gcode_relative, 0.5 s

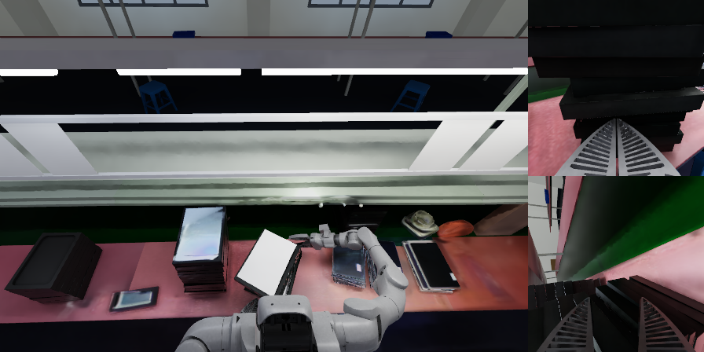R 499 -137 171, 21 84 -50, -19 -47 -86, 67. L 200 80 134, 82 -43 -37, -47 -88 -1, 0. Camera -83 55 1399, 66 -2 -75, -2 -100 1

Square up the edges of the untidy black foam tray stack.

T1 G91 G1 X-3.8 Y-2.7 Z2.1 A0.1 B-0.5 C0.4 S68.5
T2 G91 G1 X0.7 Y0.3 Z7.2 A-0.6 B-1.0 C0.1 S0.0
